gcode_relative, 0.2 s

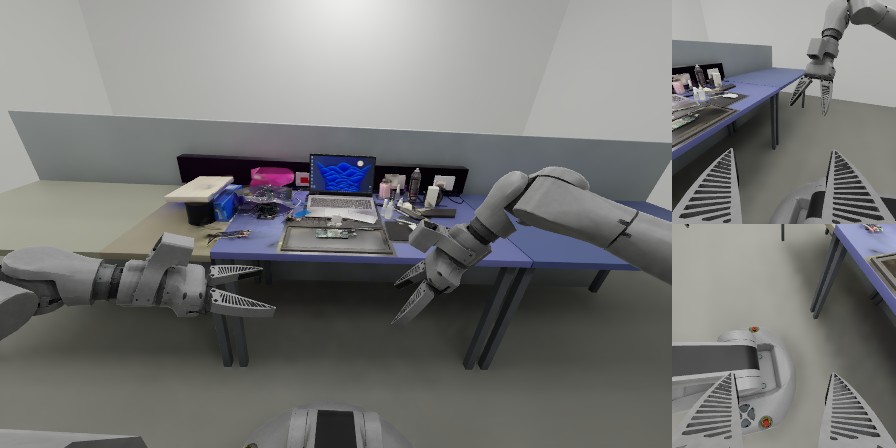R 251 -133 142, 10 49 -87, 98 -21 0, 119. L 200 170 205, 39 -85 -35, -91 -42 1, 119. Base. Camera -238 27 594, 89 0 -46, 2 -100 5

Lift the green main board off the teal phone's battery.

T1 G91 G1 X0.0 Y0.0 Z0.0 A0.0 B0.0 C0.0 S118.6
T2 G91 G1 X0.2 Y-0.1 Z0.3
M100 (base) 8.7 -1.7 0.3
